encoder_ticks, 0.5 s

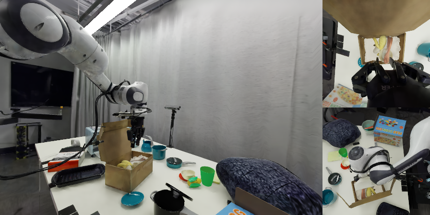R joints 18 21 -2 -99 4 118 87, 614 195 198, -4 5 -100, 95 31 -3, 43. Camera 182 -407 444, 72 69 -4, 69 -72 4
2252,2284,2030,918,2092,3396,3035,43

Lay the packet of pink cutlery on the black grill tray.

2249,2275,2029,896,2100,3426,3005,44
